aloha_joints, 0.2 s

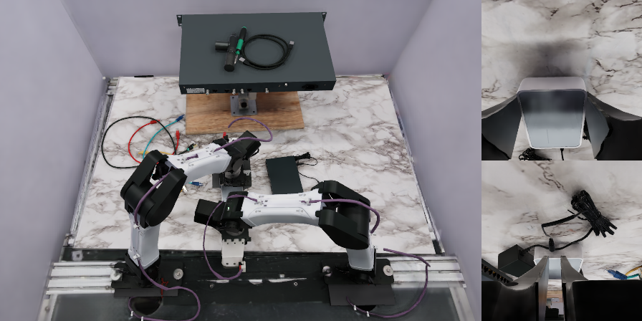R joints 75 113 79 -53 9 -107, 153 51 49, 15 1 -99, -4 100 0, 13. L joints -43 111 73 -40 -10 -44, 277 59 22, 27 1 -96, 3 -100 0, 70. Camera -156 40 965, 49 -1 -87, -2 -100 0
[-0.754, 1.937, 1.276, -0.699, -0.180, -0.771, 0.77, 1.312, 1.970, 1.387, -0.934, 0.159, -1.874, 0.15]

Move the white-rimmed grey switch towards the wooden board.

[-0.754, 1.941, 1.272, -0.724, -0.163, -0.774, 0.66, 1.313, 1.966, 1.379, -0.931, 0.157, -1.869, 0.14]
